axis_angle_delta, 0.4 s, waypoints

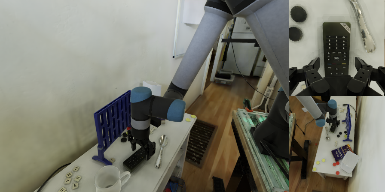R 495 126 38, 0 0 -100, -94 34 0, 73. Camera 323 548 525, 32 -85 -42, -93 -36 1

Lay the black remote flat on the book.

position: 0.1 -0.1 -1.1; rotation: 0.77 -0.26 -0.58 0.2
